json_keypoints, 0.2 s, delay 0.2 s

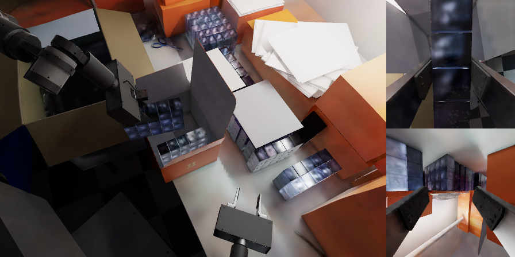R 521 -226 139, 83 42 -37, -46 89 0, 63. L 435 156 318, 29 -17 -94, -51 -86 0, 43. Camera 266 -227 958, 33 33 -89, 71 -70 0
{"right": {"points": [421.1, -276.7, 183.4, 539.5, -263.0, 139.5, 501.5, -188.9, 139.1]}, "left": {"points": [399.8, 177.3, 430.4, 419.1, 129.3, 317.6, 451.4, 183.4, 317.7]}}

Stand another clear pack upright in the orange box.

{"right": {"points": [446.0, -168.5, 131.4, 558.1, -208.3, 86.6, 556.5, -124.8, 86.4]}, "left": {"points": [467.5, 146.0, 424.1, 497.7, 109.2, 311.1, 514.8, 156.2, 311.5]}}
